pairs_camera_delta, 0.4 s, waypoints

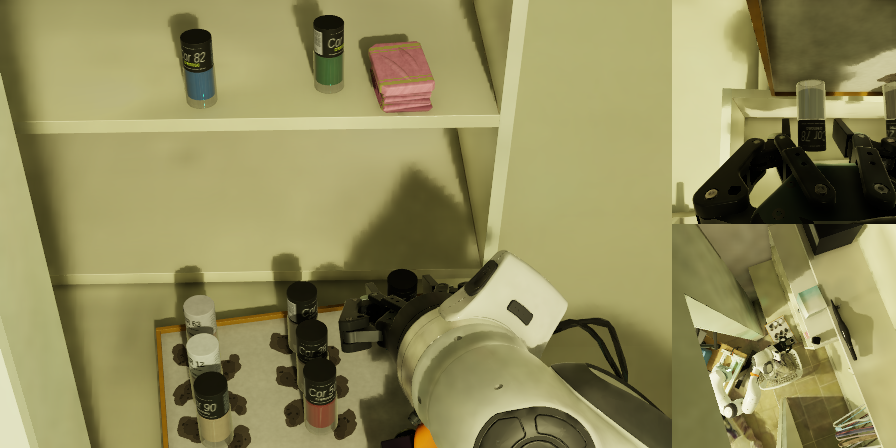R 57 61 928, -17 -23 96, -98 13 -15, 47. Camera 1504, -1 -77 -63

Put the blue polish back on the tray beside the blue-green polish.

position x=-6 y=-43 z=-48 rotation rx=-0.1 ry=-0.2 rz=-0.5 grip=+1
